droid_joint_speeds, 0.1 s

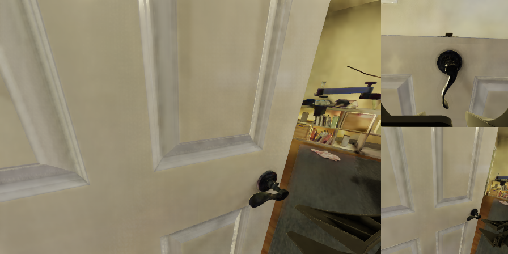R joints 52 117 35 81 81 90, 358 200 128, 87 -49 -1, -2 -2 -100, 66. Camera 396 455 368, 63 -71 -31, -75 -66 0

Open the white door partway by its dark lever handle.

[0.05, -0.01, -0.01, -0.02, 0.04, 0.01, 0.11]
